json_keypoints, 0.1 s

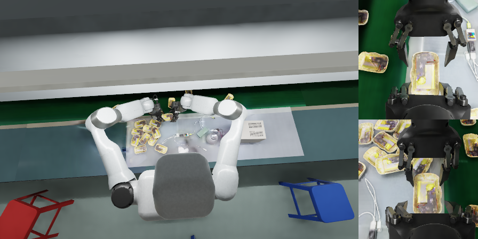R 506 25 94, -3 44 -90, 100 7 0, 80. L 506 68 91, 3 -36 -93, -100 -6 0, 58. Camera 53 -32 1374, 32 -1 -95, -6 -100 -1
{"right": {"points": [509.7, -27.7, 201.9, 456.3, 21.2, 94.0, 556.1, 27.9, 94.0]}, "left": {"points": [502.8, 111.2, 203.1, 467.0, 65.5, 91.1, 544.9, 70.5, 91.3]}}

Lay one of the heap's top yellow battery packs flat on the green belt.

{"right": {"points": [510.1, -27.5, 202.1, 458.6, 21.7, 94.0, 555.4, 27.9, 94.2]}, "left": {"points": [502.0, 111.9, 201.9, 474.8, 66.8, 89.9, 534.9, 70.7, 90.0]}}
